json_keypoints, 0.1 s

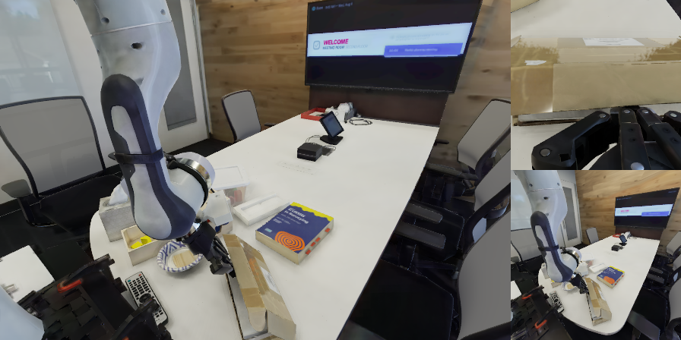R 402 -155 129, 33 -42 -85, -62 -77 14, 0. Camera 93 -482 626, 70 56 -44, 61 -79 -3
{"arm": {"points": [362.8, -105.0, 230.8, 408.6, -147.6, 127.9, 396.0, -163.4, 130.9]}}

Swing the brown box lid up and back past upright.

{"arm": {"points": [389.7, -123.3, 261.5, 438.5, -169.3, 161.5, 425.8, -184.7, 164.5]}}
